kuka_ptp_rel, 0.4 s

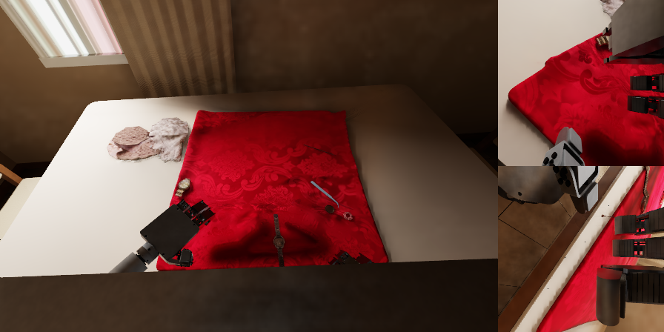R joints -131 63 -144 74 8 86 134, 188 -268 13, 49 24 -84, -85 -10 -52, 34, tips -60 -69 135, -67 -111 133, -42 -127 131, -6 -90 63. L joints -41 -108 -98 123 -88 -55 -55, 295 173 93, 3 7 -100, 97 -24 1, 85, tips -58 67 139, -76 160 130, -56 189 129, -11 105 32. Torso joints 60. Base. Camera 55 3 717, 62 -1 -78, -3 -100 -2

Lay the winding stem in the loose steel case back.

R: PTP_REL {A1 0.42, A2 0.36, A3 0.00, A4 -0.23, A5 0.00, A6 -0.07, A7 0.02}
R: GRIP(31.7)
R: SET_thumb({thumb_x -0.1, thumb_y -2.3, thumb_z -1.8})
R: SET_index({index_x 1.0, index_y 2.2, index_z -1.5})
R: SET_middle({middle_x 1.0, middle_y 2.3, middle_z -1.5})
L: GRIP(86.4)
